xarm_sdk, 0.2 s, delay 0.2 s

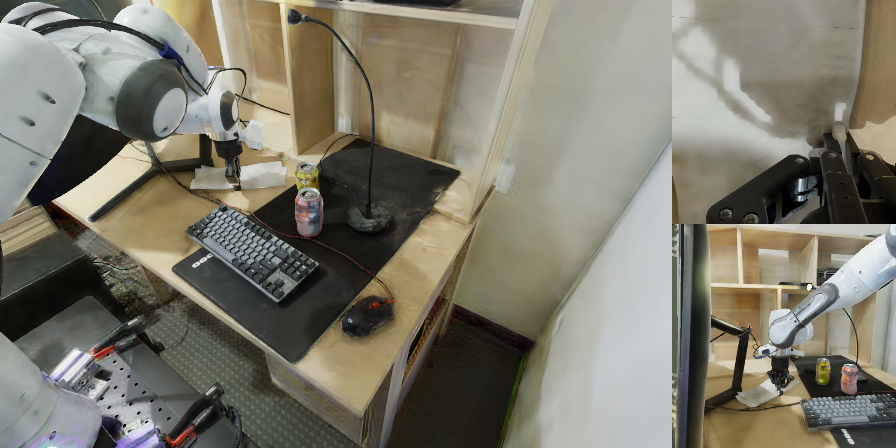R 649 306 13, 1 -1 -100, -74 -67 0, 9. Camera 99 -469 627, 61 45 -65, 59 -81 -1
arm.set_servo_cartesian([649.3, 305.6, 13.4, -180.0, -0.5, -47.8])
arm.set_gripper_position(82)

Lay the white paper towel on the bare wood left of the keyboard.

arm.set_servo_cartesian([648.1, 306.1, 69.8, -180.3, -0.1, -47.9])
arm.set_gripper_position(0)
